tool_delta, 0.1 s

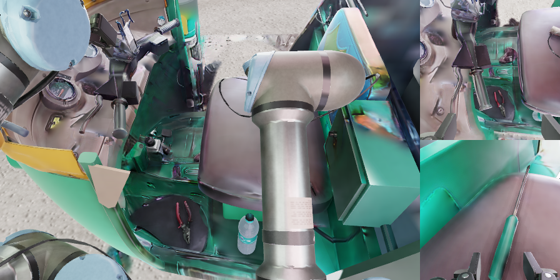R 257 804 719, 43 64 -64, -88 12 -47, 48. L -252 303 519, 4 87 50, 100 1 -9, 87. Camera 840, -3 74 67, 100 5 0

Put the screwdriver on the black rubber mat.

R502499501500500500499 L500500500500500500501
